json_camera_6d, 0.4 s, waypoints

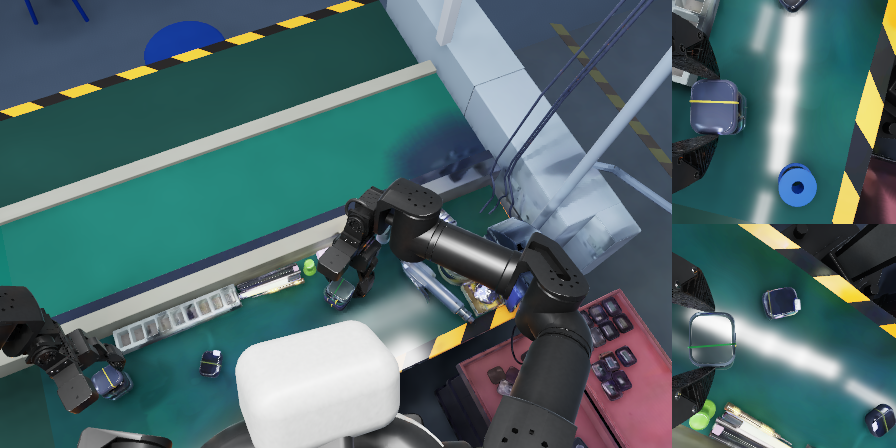R 14 138 1179, -19 64 74, -82 -52 24, 56. L -469 313 1099, 10 54 84, -79 56 -26, 56. Camera 1227, 0 -42 -91
{"right": {"position": [0.014, 0.138, 1.179], "rotation": [-0.536, 0.563, -0.629, -0.822, -0.518, 0.236], "gripper": 0.056}, "left": {"position": [-0.469, 0.313, 1.099], "rotation": [0.603, 0.637, -0.481, -0.791, 0.555, -0.257], "gripper": 0.056}}

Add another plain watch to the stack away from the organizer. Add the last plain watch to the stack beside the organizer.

{"right": {"position": [0.006, 0.141, 1.202], "rotation": [-0.557, 0.547, -0.625, -0.806, -0.537, 0.249], "gripper": 0.040}, "left": {"position": [-0.474, 0.324, 1.119], "rotation": [0.593, 0.641, -0.488, -0.799, 0.543, -0.259], "gripper": 0.040}}
